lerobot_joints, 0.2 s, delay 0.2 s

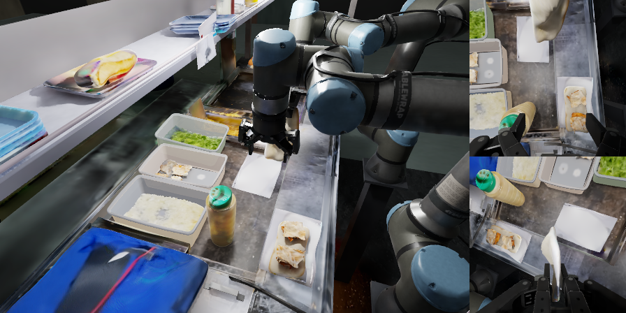R joints -51 -80 -103 -78 102 20, 407 -84 300, 2 25 -97, 33 -91 -23, 17. L joints -83 -78 -102 -91 78 99, 419 163 297, 0 -23 -97, -100 4 -1, 88. Camera 321 747 740, 25 -76 -60, -95 -31 0
{"right_j1.pos": -51.5, "right_j2.pos": -79.6, "right_j3.pos": -102.9, "right_j4.pos": -78.5, "right_j5.pos": 102.1, "right_j6.pos": 19.8, "right_grip.pos": 20, "left_j1.pos": -83.0, "left_j2.pos": -78.2, "left_j3.pos": -101.7, "left_j4.pos": -91.0, "left_j5.pos": 78.0, "left_j6.pos": 99.0, "left_grip.pos": 100}

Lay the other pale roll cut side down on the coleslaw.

{"right_j1.pos": -51.0, "right_j2.pos": -78.9, "right_j3.pos": -102.9, "right_j4.pos": -78.8, "right_j5.pos": 101.8, "right_j6.pos": 16.0, "right_grip.pos": 19, "left_j1.pos": -80.0, "left_j2.pos": -77.1, "left_j3.pos": -100.3, "left_j4.pos": -94.2, "left_j5.pos": 78.0, "left_j6.pos": 102.1, "left_grip.pos": 100}
